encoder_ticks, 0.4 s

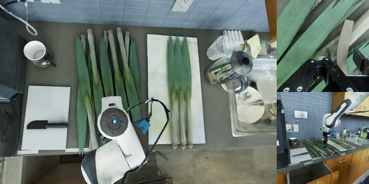R joints -12 8 26 -133 -5 139 -23, 498 131 190, 0 0 -100, -65 76 0, 44. Camera 489 141 998, 15 -16 -97, -16 -98 14
1914,2135,2349,530,1987,3632,1792,44

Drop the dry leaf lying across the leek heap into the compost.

1914,2144,2349,529,1983,3639,1797,44
